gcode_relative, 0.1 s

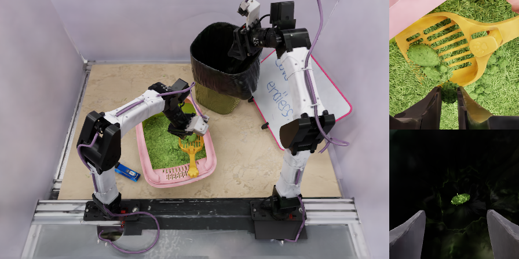R 495 -145 347, 59 65 -48, 74 -67 -1, 59. L 268 40 111, -20 -45 -87, -92 39 1, 17. Camera -163 1 946, 48 0 -88, 0 -100 0

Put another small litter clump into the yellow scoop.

T1 G91 G1 X0.0 Y0.0 Z0.0 A0.0 B0.0 C0.0 S59.2
T2 G91 G1 X3.1 Y-0.7 Z-9.2 A0.0 B0.0 C1.2 S0.0
